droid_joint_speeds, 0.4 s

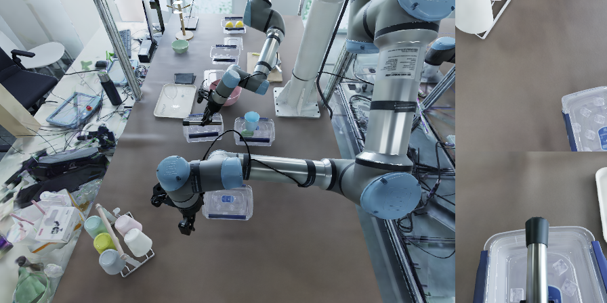R joints 21 -2 27 -59 76 72, 538 274 97, 49 11 -86, 8 -99 -8, 23. L joints -94 -93 -91 -77 -137 22, 486 843 251, -6 -3 -100, -23 -97 5, 88. Camera 368 1123 1015, 3 -59 -81, -100 -4 0

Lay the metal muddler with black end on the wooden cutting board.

[0.00, -0.02, 0.07, -0.06, 0.00, 0.00, 1.00, 0.00, 0.00, 0.00, 0.00, 0.00, 0.00, 0.00]
